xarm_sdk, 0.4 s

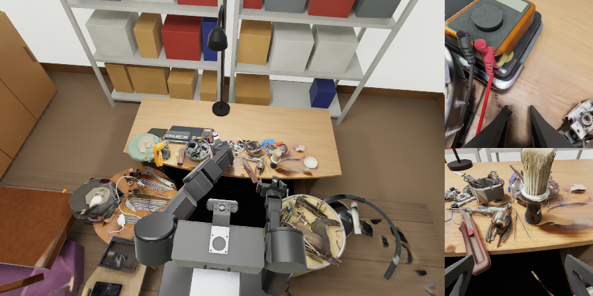R 436 -230 78, 92 0 -39, -1 -100 -3, 99. L 659 71 21, 62 28 -73, 49 -87 9, 24. Camera -190 -6 1283, 56 3 -83, 9 -100 2
right.set_servo_cartesian([435.8, -229.6, 77.8, -175.9, -67.1, -4.2])
right.set_gripper_position(841)
left.set_servo_cartesian([659.4, 71.1, 20.8, 173.2, -42.6, 33.9])
left.set_gripper_position(203)

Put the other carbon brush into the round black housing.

left.set_servo_cartesian([655.8, 67.3, 18.4, 174.9, -35.1, 25.8])
left.set_gripper_position(207)
